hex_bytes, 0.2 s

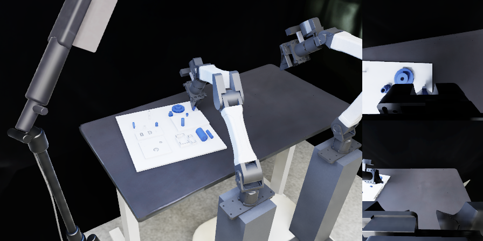R 472 652 1312, -41 64 65, 84 0 54, 74. L 59 853 1301, -24 85 48, 91 1 42, 10. Camera 886, 0 58 81, 100 0 0

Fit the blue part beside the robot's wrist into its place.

80080080080080080000081A7FE7DD7F3806808FFF
